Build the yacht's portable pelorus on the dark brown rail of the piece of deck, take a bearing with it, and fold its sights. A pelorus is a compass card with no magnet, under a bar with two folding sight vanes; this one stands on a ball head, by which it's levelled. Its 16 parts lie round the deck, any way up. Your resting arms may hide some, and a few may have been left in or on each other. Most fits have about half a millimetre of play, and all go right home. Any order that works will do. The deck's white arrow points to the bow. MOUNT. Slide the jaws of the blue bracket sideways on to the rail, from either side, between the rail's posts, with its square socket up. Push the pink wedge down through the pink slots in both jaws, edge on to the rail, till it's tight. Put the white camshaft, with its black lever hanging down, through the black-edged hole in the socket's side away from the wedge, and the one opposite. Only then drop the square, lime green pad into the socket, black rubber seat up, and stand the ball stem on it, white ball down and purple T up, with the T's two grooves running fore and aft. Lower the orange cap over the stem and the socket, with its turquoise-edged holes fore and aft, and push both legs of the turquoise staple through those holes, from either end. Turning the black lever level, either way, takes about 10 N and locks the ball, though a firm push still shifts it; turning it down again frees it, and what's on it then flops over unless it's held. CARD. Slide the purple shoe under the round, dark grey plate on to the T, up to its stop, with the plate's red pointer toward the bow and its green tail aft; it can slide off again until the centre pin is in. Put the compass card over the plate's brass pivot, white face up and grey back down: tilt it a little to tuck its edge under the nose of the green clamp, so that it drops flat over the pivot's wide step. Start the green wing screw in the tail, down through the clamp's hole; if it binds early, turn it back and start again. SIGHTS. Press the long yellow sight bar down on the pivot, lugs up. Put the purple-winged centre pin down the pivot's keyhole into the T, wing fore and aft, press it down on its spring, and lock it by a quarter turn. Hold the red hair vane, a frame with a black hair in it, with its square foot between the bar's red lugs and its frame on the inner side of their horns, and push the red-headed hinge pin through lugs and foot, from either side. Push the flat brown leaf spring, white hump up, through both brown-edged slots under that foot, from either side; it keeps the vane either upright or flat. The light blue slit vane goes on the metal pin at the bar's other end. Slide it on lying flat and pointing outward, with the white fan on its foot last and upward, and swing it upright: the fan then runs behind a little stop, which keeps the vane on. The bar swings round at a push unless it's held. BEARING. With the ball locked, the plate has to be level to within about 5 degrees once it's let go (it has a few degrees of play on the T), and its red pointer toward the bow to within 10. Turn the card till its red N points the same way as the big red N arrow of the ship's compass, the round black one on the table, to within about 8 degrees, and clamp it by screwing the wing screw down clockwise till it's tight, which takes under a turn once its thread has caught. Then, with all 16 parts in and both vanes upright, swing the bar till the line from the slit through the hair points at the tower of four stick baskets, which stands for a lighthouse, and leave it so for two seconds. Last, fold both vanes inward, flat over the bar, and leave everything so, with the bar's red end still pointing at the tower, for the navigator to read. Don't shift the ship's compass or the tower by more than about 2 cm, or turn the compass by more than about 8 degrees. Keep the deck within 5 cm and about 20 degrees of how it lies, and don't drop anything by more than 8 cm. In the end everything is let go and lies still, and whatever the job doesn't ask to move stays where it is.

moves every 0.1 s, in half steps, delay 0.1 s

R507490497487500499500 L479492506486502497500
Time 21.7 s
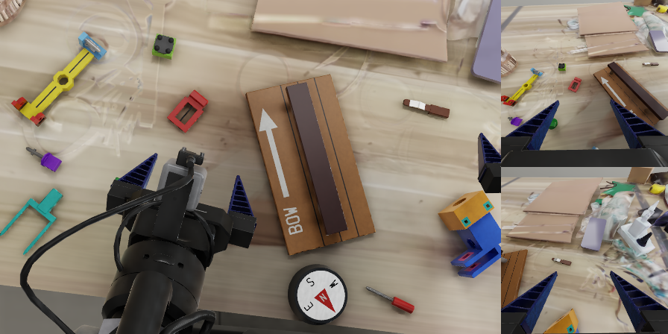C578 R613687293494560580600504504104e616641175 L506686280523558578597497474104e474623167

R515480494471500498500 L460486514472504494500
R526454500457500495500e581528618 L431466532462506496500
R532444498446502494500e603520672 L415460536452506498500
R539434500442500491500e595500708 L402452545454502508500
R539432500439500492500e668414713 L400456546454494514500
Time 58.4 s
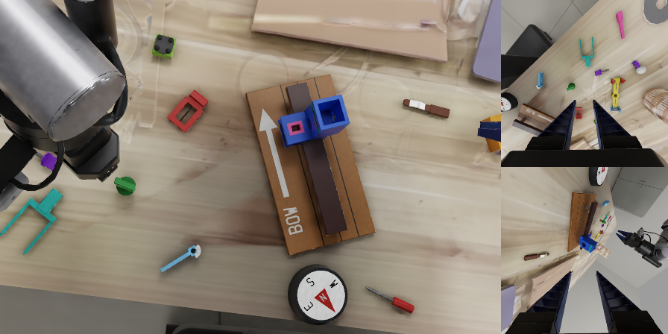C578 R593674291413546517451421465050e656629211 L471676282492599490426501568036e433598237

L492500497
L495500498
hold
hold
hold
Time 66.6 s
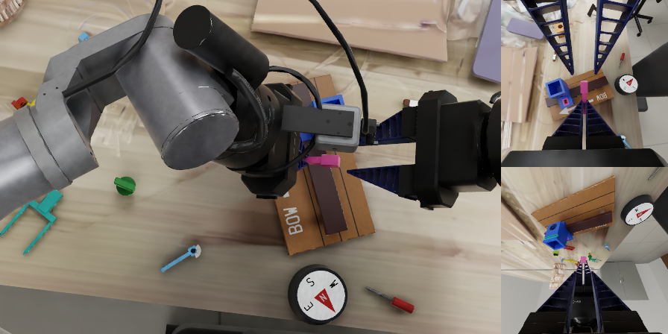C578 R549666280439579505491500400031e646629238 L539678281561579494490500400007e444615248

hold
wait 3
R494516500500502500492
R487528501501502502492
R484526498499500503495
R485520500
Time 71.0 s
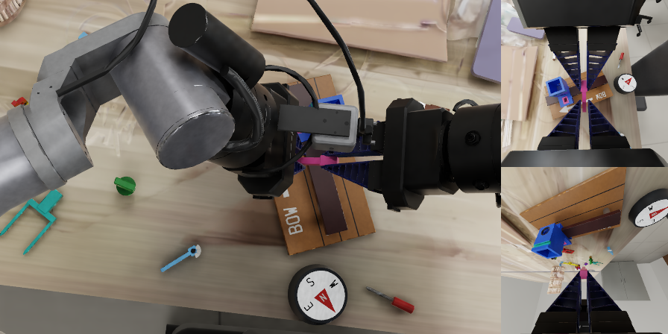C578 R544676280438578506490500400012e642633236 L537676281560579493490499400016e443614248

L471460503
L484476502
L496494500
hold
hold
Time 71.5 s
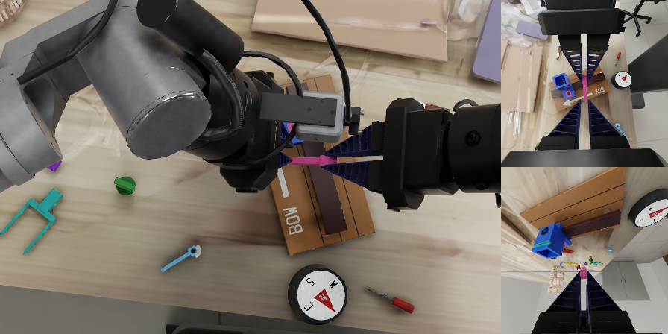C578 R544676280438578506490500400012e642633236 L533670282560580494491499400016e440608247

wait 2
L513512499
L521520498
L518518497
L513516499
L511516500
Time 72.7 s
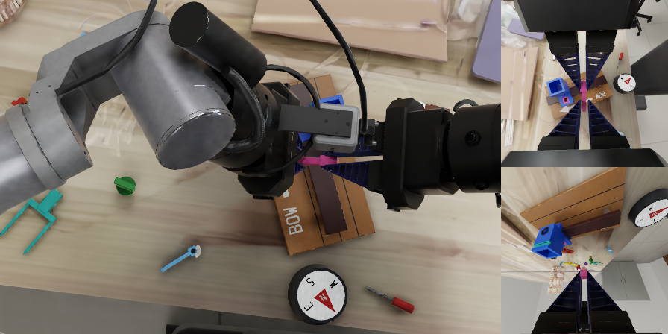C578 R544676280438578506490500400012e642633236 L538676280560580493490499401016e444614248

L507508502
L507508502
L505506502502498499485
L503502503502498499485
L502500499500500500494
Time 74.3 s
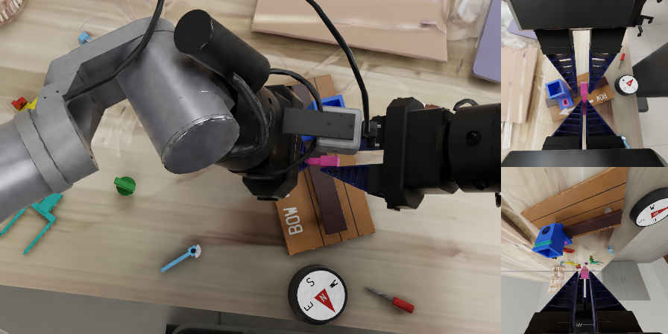C578 R544675280438578507490500401023e642633236 L539678281561579494490500400007e444616247

hold
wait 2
R502500499500500511500 L503502501499500487494
R502498499502500521500 L504504500497500475494
R510504504501504525500 L500510500495498472494
R508502503502504527500 L501510502496498469494
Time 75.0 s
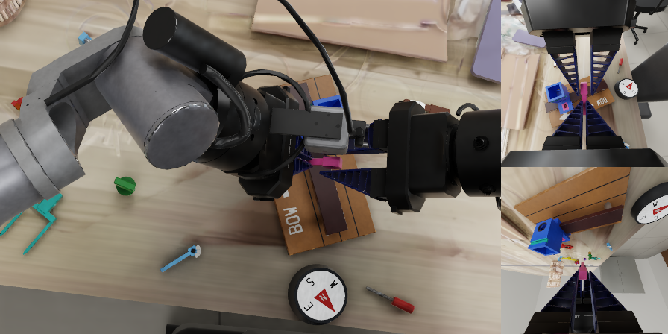C578 R543675279430571506492501400023e644634232 L540678280570571493489501401007e443617244

R510506504501504525500 L504508500494494474494
R509504505499502513500 L501506502496494489494
R507506506 Le538564455
R504500505 Le534554465
R503502503
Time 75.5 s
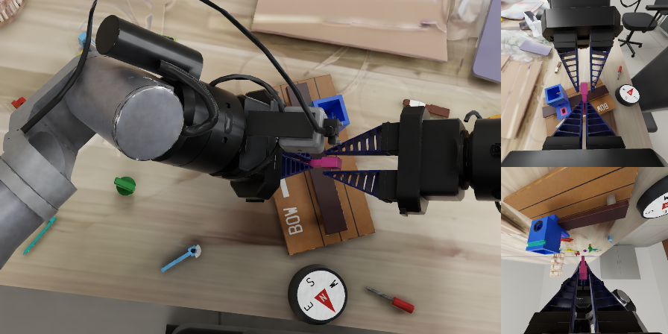C578 R544675279421561507491500400023e646636225 L541679280579561492491500400007e446626235

R503502503
R503502503
R503502503
hold
hold
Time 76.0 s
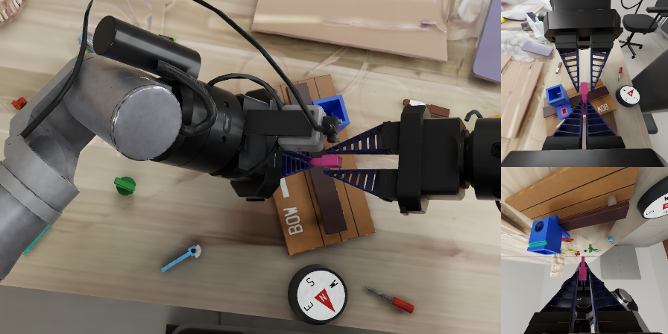C578 R544675280421561508491500400023e646636225 L541679281579560493491500400007e448628233

hold
hold
R503498501501500508500
R503498503502500516500
R508502503501500519500
R506500504499500520500
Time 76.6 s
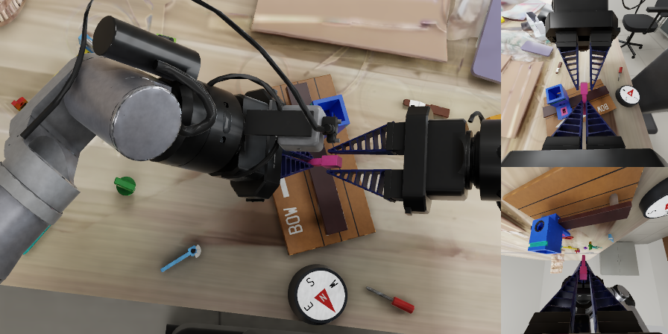C578 R545675280417555508492501400023e646636223 L541679280579561493491500400007e448628233

R501500504498502512476
R498500501499502503476
R494496502501500502488
R494496502501500502488
R496498501501500502488
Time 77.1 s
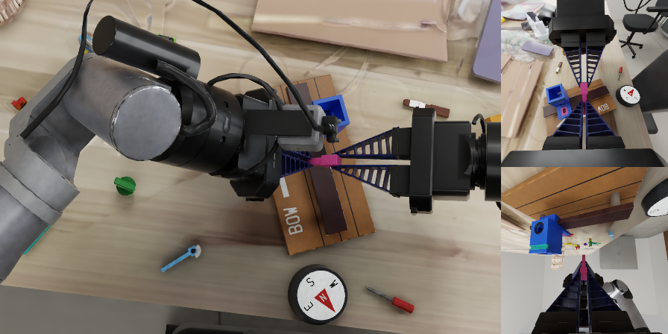C578 R546675280414550507491500400012e645637220 L541679281579561493491500400007e448628233

R496496501
R496496501
R496496501
R496498501
R496498501
R498496501
R498496501
R498496501
hold
L502500499499500498514
L502500499499500498511
L502500499500500500508
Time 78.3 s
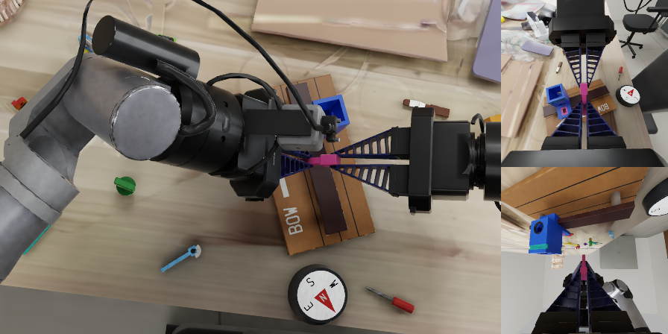C578 R545675280413549508491500400012e645637220 L541679280579560493491499400013e448628233

R501504497 L497502503
R501504497
R501504497
R501504497 L482488503
R501504497 L467476504
L461470505
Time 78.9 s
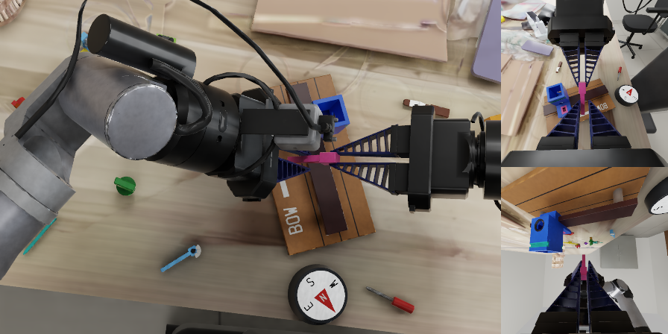C578 R545674281413549508491500400012e645637220 L539678281579561493492499400017e447628232

L463470504
L478480504e514522481
L493494503e512514491
hold
hold
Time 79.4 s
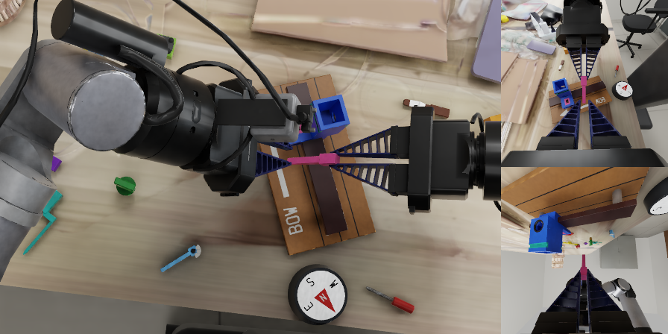C578 R545675280413549508491500400012e645637222 L533673281579561493492499400017e448630228

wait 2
R497500510500494485490 L464504517498480512500
R492500518503490469490 L427508533498460522500
R485490534509482451490 L413510541499452524500
R482492535508476439490 L414508538497454525500
R476486544511472435490 L451504522500474515500
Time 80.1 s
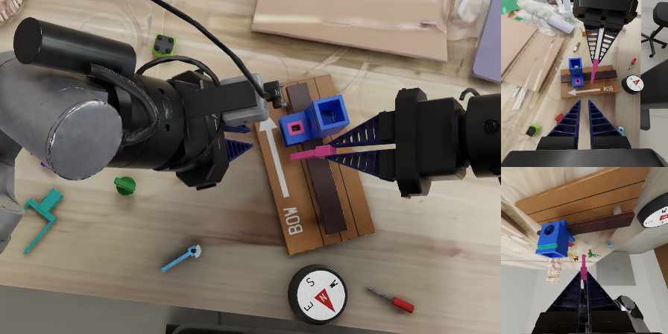C578 R544676284430571501500502400012e641631236 L519675288568573512520498402017e443626222

R476490542509472436490 L488498507501494504500
R478494543508474434490
R479496545508476434490
R484512530506484457490
R494530517503494480490
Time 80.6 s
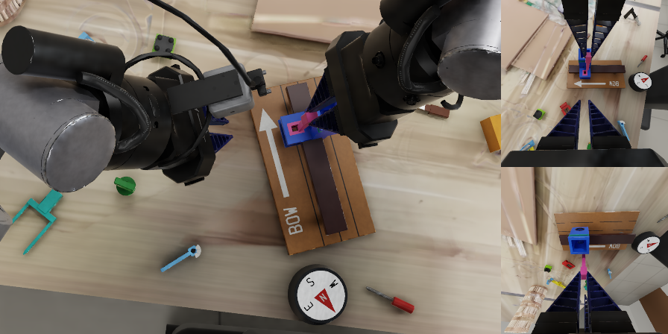C578 R539676294479598497524502403012e616615267 L515675290564575517527499404017e442624220

R504534505499498492490
R496522501
R496510500
R495504498e501494504 Le494492500
R495498498e501492504 Le494492500
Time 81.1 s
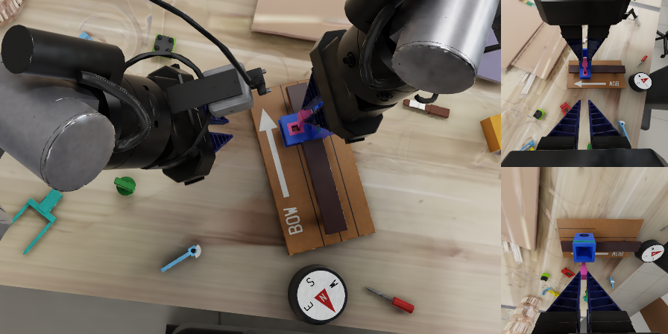C578 R540681295486599496526500403012e610614268 L515675290564575517527499404017e442624221

R501498504
hold
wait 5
R497502499502502499490
R496508500
R497508499
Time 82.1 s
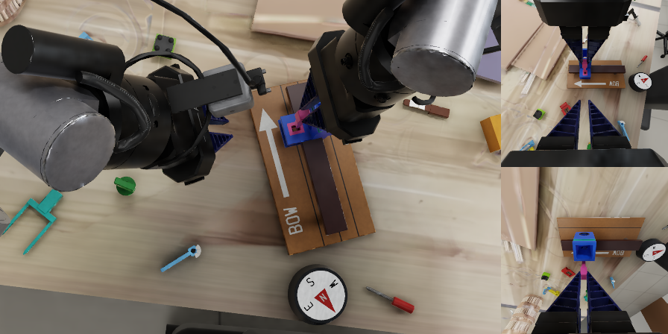C578 R539682296486599498525501403012e610613269 L515675290564575517527499404017e441623221

R499506496
R496502495
R496502495
R496502495
R496502495
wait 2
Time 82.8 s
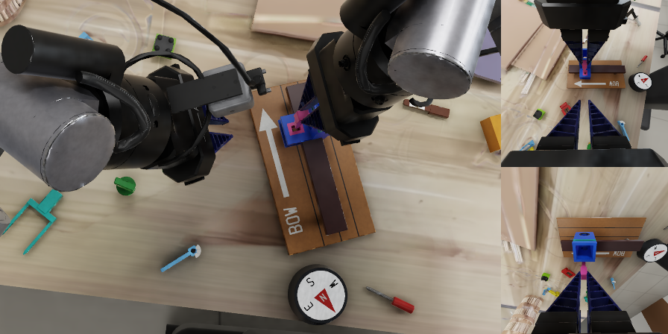C578 R539682296486599498525501403013e610613268 L515675290564575517527499404017e441623221

hold
hold
R500502500499500498490
R499502498
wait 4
R500502500
hold
R498504501499498498490
R498506501
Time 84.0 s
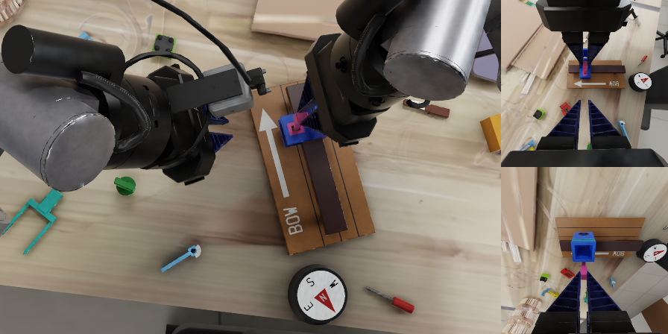C578 R539683295487599497525501403012e609613268 L515675290564575517527499404017e441623221

R500508500
R502510499
R500510500e504490505
R500508500e505488507
R506506504
